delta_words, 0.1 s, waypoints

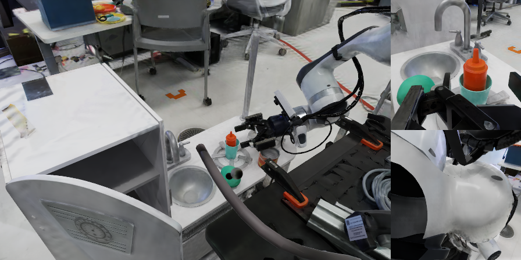R 143 587 661, -96 26 -11, -11 0 99, 77. Camera 685, 0 64 77, 100 0 0

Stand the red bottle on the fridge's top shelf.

R left 1 up 8 near 2 ccw 1 open 1
